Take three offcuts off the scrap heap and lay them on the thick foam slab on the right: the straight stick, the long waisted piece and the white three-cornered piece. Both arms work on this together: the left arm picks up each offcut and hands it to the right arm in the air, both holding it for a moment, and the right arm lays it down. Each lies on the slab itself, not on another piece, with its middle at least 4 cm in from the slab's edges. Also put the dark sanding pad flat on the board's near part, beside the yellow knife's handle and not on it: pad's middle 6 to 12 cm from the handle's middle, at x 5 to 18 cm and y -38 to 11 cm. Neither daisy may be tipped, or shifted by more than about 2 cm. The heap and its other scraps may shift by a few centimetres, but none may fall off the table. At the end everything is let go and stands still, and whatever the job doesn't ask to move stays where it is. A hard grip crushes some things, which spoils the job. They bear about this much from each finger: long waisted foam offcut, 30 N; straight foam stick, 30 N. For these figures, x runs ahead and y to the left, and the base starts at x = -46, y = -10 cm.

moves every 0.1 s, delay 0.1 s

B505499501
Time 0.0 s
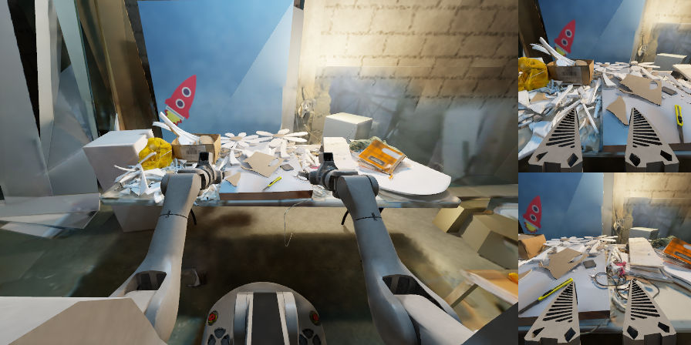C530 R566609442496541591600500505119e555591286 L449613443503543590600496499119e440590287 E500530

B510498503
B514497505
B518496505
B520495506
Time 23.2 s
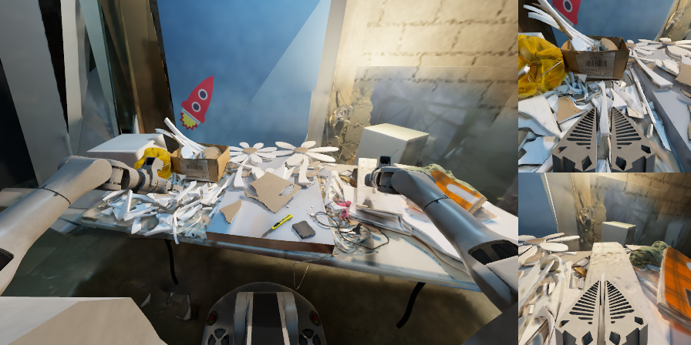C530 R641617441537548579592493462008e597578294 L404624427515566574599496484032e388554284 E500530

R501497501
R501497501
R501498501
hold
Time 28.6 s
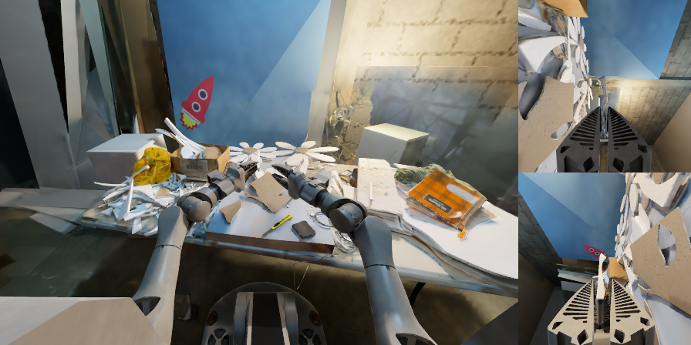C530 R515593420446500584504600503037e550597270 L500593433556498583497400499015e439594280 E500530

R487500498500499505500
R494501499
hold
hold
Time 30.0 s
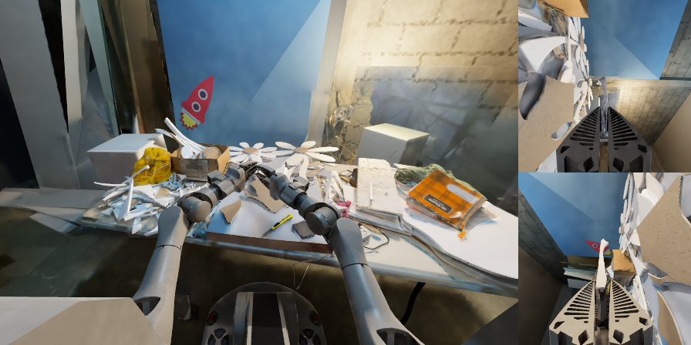C530 R500593422444494583498600506030e545596271 L500594433556498583497400499015e439594280 E500530

R501497502500500500493
R501498501501500500493
R501498501501500499493
R501499501500500499493
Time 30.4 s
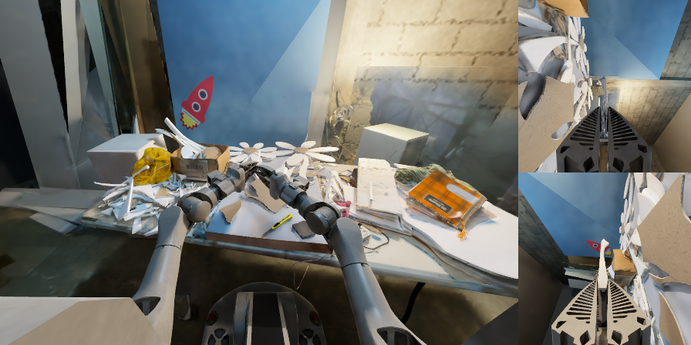C530 R500593422444494583497600506021e546596271 L500594433556498583497400499015e439594280 E500530

R501499501500500499493
R501499501500500500494
R500499501500500500495
R500499501501500500507
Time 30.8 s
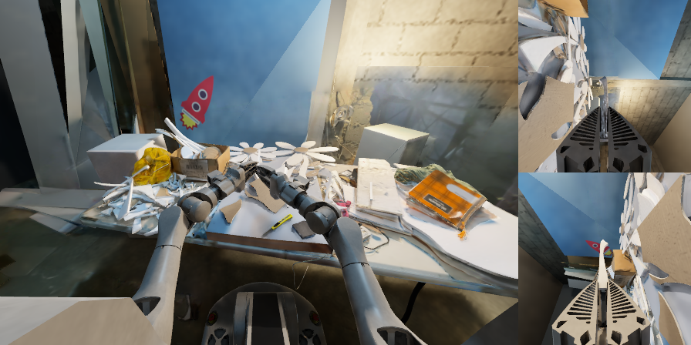C530 R500593422444494583498600506019e546596271 L500594433556498583497400499015e439594280 E500530

hold
hold
hold
hold
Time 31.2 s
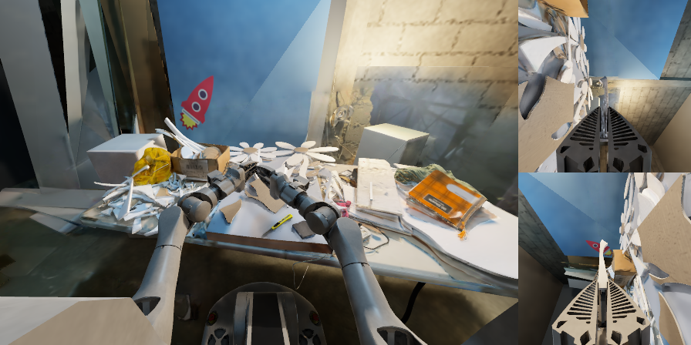C530 R500593423444494583498600506019e546596271 L500594433556498583497400499015e439594280 E500530

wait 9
L500500499500500500520
L500500499500500500520
R500498500 L500500500500500500512
R500499500500500500507
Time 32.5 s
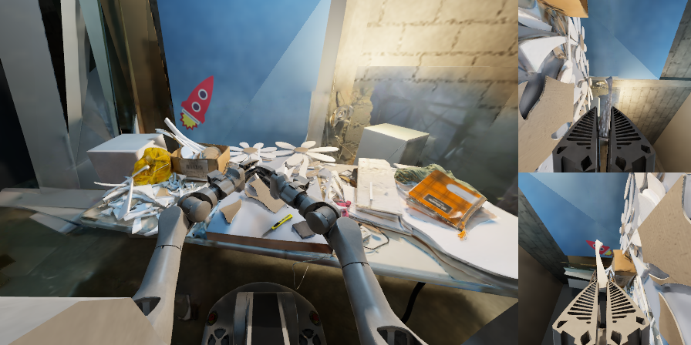C530 R500593423444494583498600506017e546596271 L500594433556498583497400499032e439595280 E500530

hold
hold
hold
L487501492499501502500
L475502485
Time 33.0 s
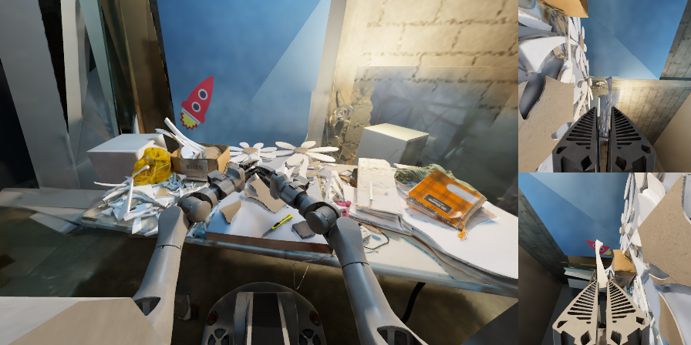C530 R500593423444494583498600506017e546596271 L499593432556498583497400500032e438594279 E500530

R517500498500500499500 L468507485499501509500
R533500497499501498500 L468512488498502515500
R546505497498502493500 L467513494497504521500
R551509497498502489500 L469515499497505526500
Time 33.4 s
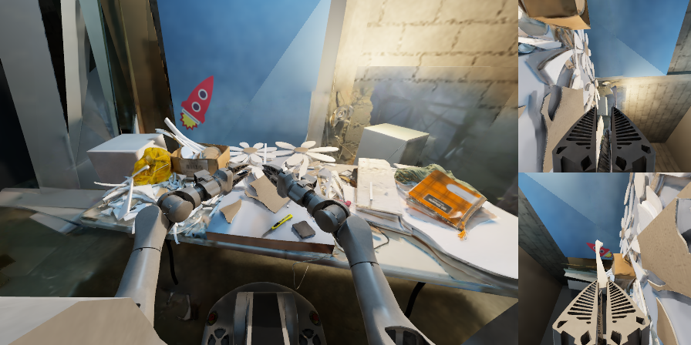C530 R509592423446495584501600506017e550596272 L487597427558509581512401503032e430593277 E500530

R558512501497503483500 L469512502498505528500
R561514504496504479500 L469514503497505529500
R563510506496505478500 L469515503497504529500
R564508507496505477500 L468514504497504530500
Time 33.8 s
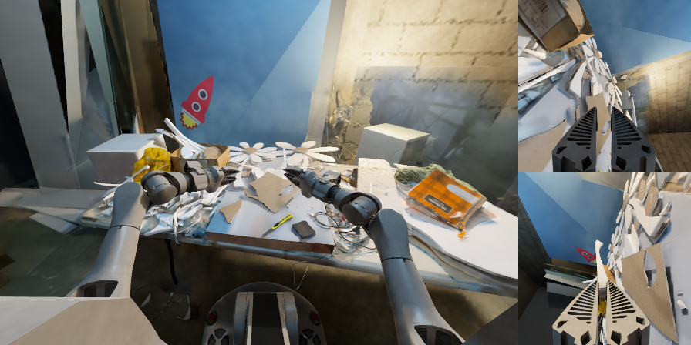C530 R533597424452513587525597500017e561597273 L475605427555535576549413505032e419586284 E500530

R564508507496505477500 L468513503497505529500
R566508508496506476500 L466512504497505529500
R565509508496506477500 L465514504496504529500
R566508508497505477500 L466513504497504529500e481465523
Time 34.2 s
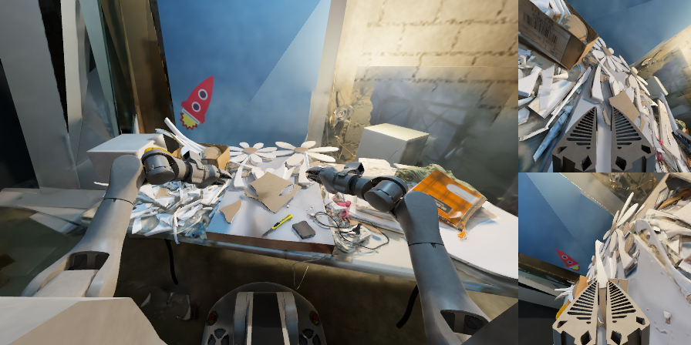C530 R559601427466532589554584490017e573595278 L463612427541559570580440504032e412576293 E500530

R567509508496505477500 L466512505497505528500e481463522
R568511507495506476500e522489514 L458510507497503528500
R567510508496506476500e519488513 L462509506497503527500
R565510507496505477500 L470509504497504525500
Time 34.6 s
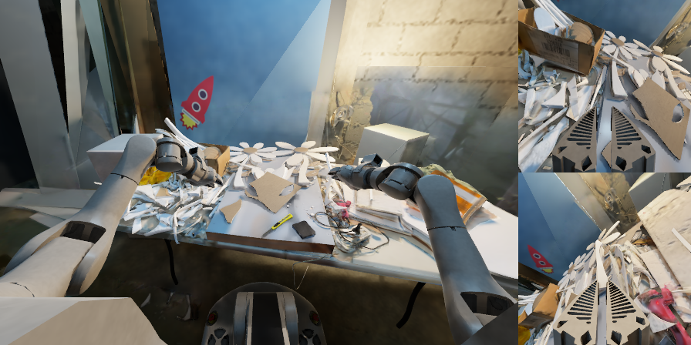C530 R587604430487545588577561481017e583591283 L451619428518575564597476500032e407564302 E500530

R565510507495505478500 L477505504498502518500e495475514
R565510507495505478500 L484501504499501511500e492478509
R565509508496505478500 L484496506501499505500
R567508508496505479500 L492496504
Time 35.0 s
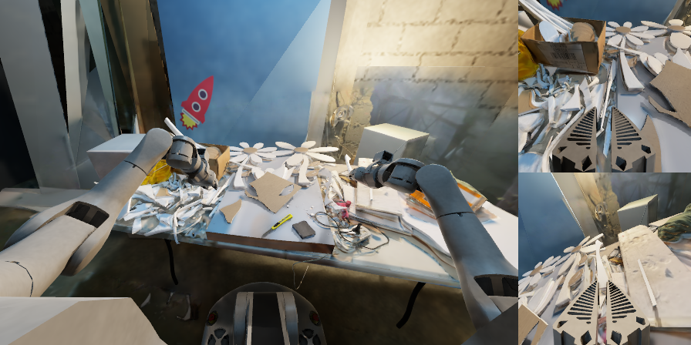C530 R613609433509551585590532471017e591586287 L444622428504579561600498496032e407557308 E500530

R568508508497505481500 L496498502
R568507508497505482500e510488510 L497499502e492488500
R563508508497505484500e506489512 L497499502e491486501
R556508508498504487500 L492493505
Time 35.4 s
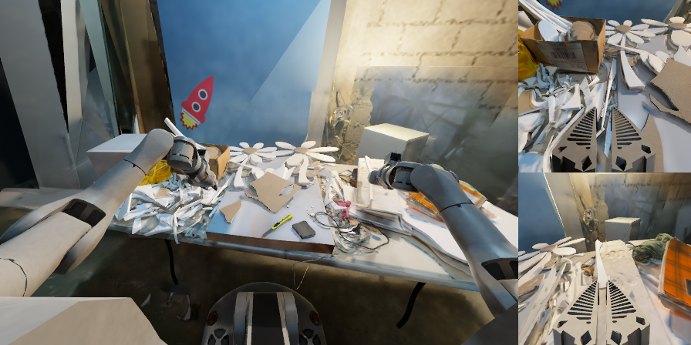C530 R639613436529551581593505464017e597581290 L443623428503579561600499496032e406555308 E500530

R542504505499503491500
R530502503499502493500 L502502499
R513501502499501497500 L501501499e494490501
R505500501 Le494490500
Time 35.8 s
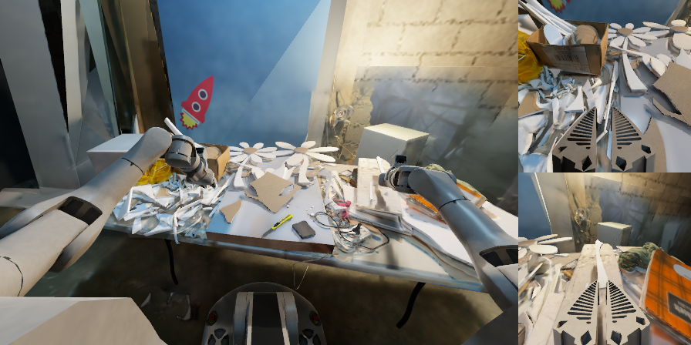C530 R654615438538548579592493460017e598578293 L443622429503579561600499497032e405553308 E500530

L495497502
R500502499
R500502499 L501502499
R500502499
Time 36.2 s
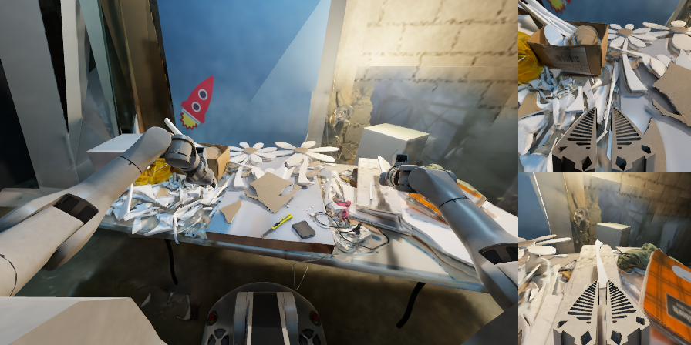C530 R655614438538548579591493460017e598578294 L442621429502579562600499497032e404551308 E500530

R500502499
R500502500
R500502500
hold
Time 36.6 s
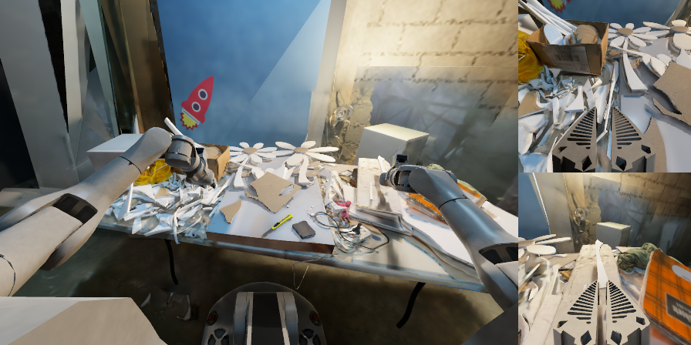C530 R655614438539548579591493460017e598577294 L442622429502579562600499497032e403551308 E500530

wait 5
L487503509500497500500
L474506517500495500500
L462507524500493501500
L460507526500492500500
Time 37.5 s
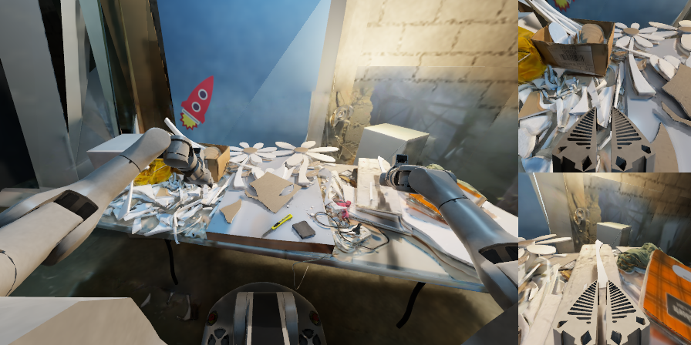C530 R655615438538548579591493460017e598577294 L435624433500579561600499501032e404549310 E500530

L463505525501493500500
L466504523501493500500
L476503517500495500500
L485501511500497500500
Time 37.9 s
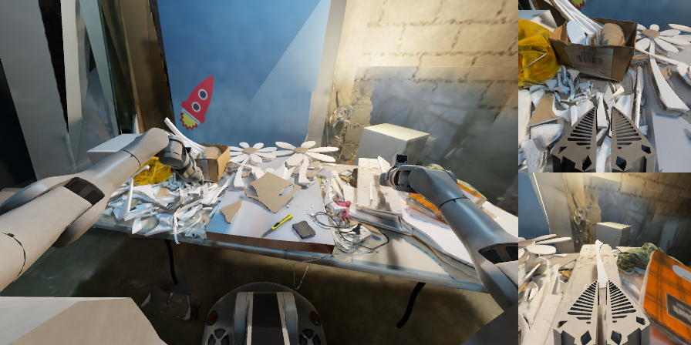C530 R655615438538548579591492460017e598577294 L422627442494579561599499511032e407544314 E500530

L493500506
L497500502
hold
hold
